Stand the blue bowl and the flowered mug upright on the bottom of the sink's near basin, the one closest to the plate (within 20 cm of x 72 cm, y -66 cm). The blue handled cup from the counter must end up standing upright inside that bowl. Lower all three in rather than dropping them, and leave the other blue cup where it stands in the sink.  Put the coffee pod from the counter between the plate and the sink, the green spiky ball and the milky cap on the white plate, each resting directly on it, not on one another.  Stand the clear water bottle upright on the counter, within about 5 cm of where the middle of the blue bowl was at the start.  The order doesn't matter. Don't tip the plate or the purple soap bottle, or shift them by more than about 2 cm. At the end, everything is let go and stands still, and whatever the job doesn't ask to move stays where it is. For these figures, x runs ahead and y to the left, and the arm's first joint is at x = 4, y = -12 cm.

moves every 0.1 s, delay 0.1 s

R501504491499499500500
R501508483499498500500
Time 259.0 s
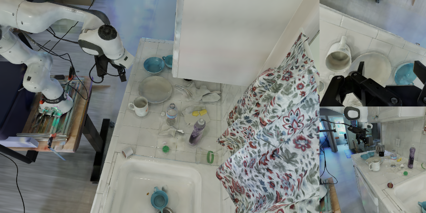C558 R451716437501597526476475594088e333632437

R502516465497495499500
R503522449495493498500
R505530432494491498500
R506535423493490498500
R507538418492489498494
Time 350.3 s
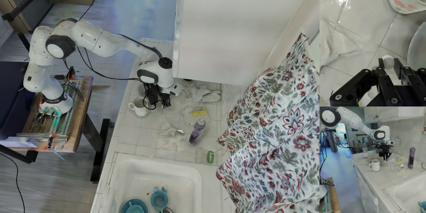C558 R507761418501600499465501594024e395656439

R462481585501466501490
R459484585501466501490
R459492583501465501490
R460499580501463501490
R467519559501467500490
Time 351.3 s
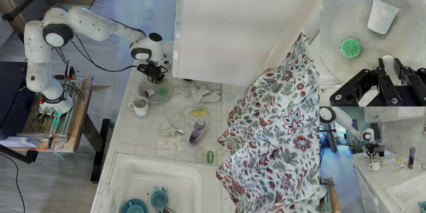C558 R492767464498600499415499553024e387650450

R497518499502496498490
R497513500502496498490
R497507500502497499490
R497504500502497499490
R497502500502497499490
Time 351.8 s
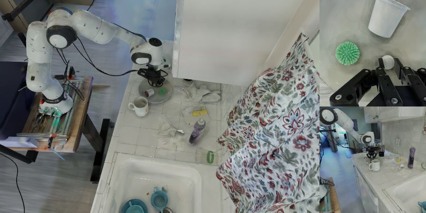C558 R492774463498600499415499552024e389652450

R497501501502497498490
R497501501502497498516
R497501501502497499516
R496501501502498499516
R496499500501499499509
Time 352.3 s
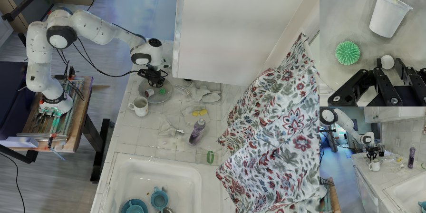C558 R492774463499600499414500550035e389652450

R496498501
R496497501
R497496501
R498497500
hold
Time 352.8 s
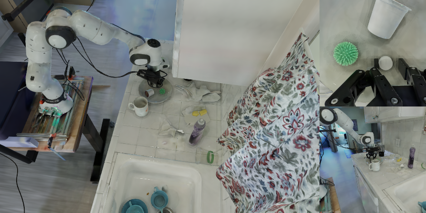C558 R492774463500600500413500550040e388651450

hold
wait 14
R502491501
R502482501
R501461500500502500500
R499443499500505501500
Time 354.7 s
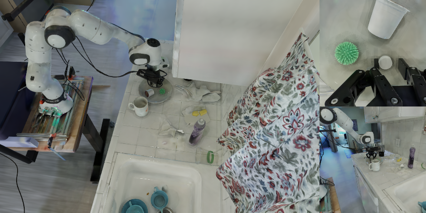C558 R492773463501600500413501550040e387650449

R490435477500508502500
R483434456500511502500
R476447435500514503500
R471460423501516503500
R467473419501516503500
